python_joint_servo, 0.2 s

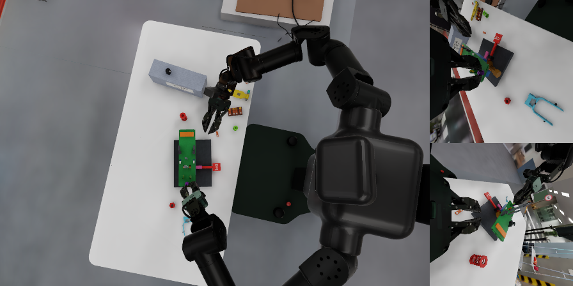R joints -23 -54 42 -97 -46 21 43, 428 -108 76, 19 86 -48, 88 -36 -30, 15. L joints -57 56 -59 -114 -92 -65 -20, 458 142 120, 37 -34 -86, 68 73 0, 13. Camera 368 57 1193, 2 -11 -99, -98 -22 1
right.servo_j([-0.398, -0.943, 0.727, -1.692, -0.804, 0.367, 0.753])
right.gripper.move(0.015)
left.servo_j([-0.997, 0.973, -1.023, -1.992, -1.611, -1.140, -0.355])
left.gripper.move(0.013)

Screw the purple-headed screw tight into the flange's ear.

left.servo_j([-1.058, 0.992, -1.090, -2.002, -1.869, -1.136, -0.022])
left.gripper.move(0.000)
